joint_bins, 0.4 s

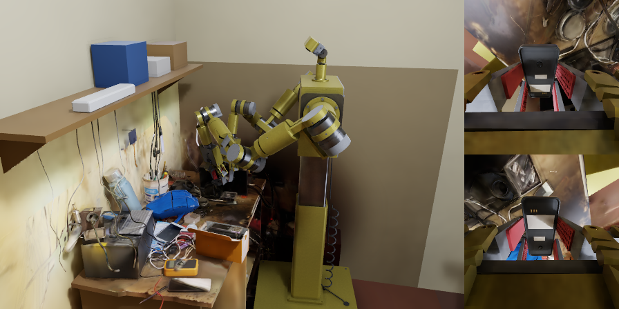R joints -51 107 -157 89 28 -108 24, 409 -22 149, 10 14 -98, -82 57 0, 50. L joints -140 -107 143 -64 -50 98 -118, 435 15 151, -20 -28 -94, 82 -57 0, 50. Camera 126 1768 928, 13 -93 -34, -99 -14 0

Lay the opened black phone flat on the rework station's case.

128 128 128 128 128 128 128 137 128 128 128 128 128 128 128 196
